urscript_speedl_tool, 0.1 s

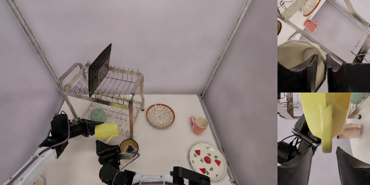R -189 661 283, -32 9 94, 5 100 -8, 41. L -208 655 390, 65 43 62, -6 -79 61, 13. Camera 877, 0 72 69, 100 0 0

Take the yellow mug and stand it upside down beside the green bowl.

speedl(in_tool([-0.004, 0.000, 0.029, 0.01, 0.03, 0.02]), a=5) # right
rq_move(150) # right
speedl(in_tool([0.000, 0.000, 0.000, 0.00, 0.00, 0.00]), a=5) # left
rq_move(255) # left
